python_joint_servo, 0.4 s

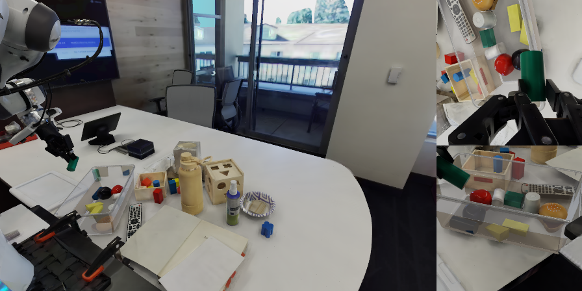R joints 19 45 41 -106 -56 109 71, 387 395 208, 18 -46 -87, -25 84 -49, 28. Camera -10 -539 653, 78 45 -44, 49 -87 -1
arm.servo_j([0.323, 0.778, 0.710, -1.858, -0.974, 1.895, 1.243])
arm.gripper.move(0.028)

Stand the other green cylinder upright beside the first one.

arm.servo_j([0.684, 0.970, 0.445, -1.685, -1.441, 1.916, 2.079])
arm.gripper.move(0.000)
